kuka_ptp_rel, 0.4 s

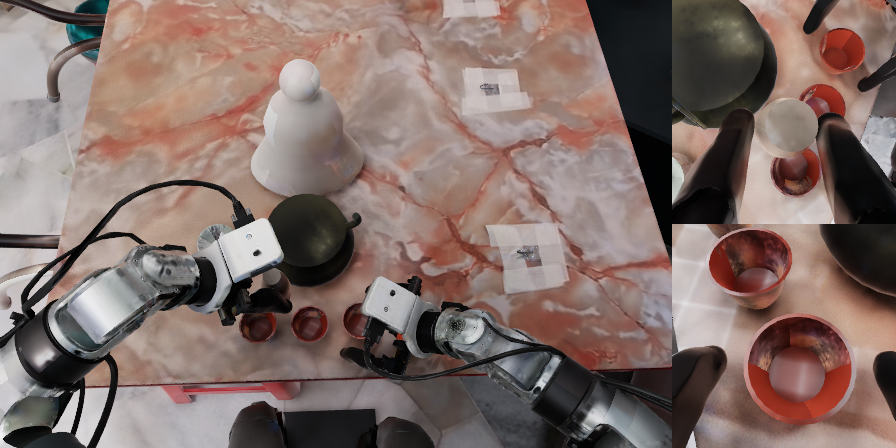R joints -25 -57 45 -22 47 32 18, 245 -49 367, 31 69 -65, 91 -41 0, 75. L joints -57 58 -33 -25 -61 77 -28, 272 57 454, 20 -55 -81, -93 -37 2, 35. Camera 76 -11 1059, 41 -1 -91, -3 -100 0

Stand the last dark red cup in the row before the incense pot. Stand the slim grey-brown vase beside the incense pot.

R: PTP_REL {A1 0.32, A2 -3.30, A3 -2.03, A4 -2.66, A5 2.58, A6 0.56, A7 0.28}
R: GRIP(75.8)
L: PTP_REL {A1 -5.05, A2 -3.79, A3 -5.46, A4 2.27, A5 -5.36, A6 -1.02, A7 6.35}
L: GRIP(17.5)
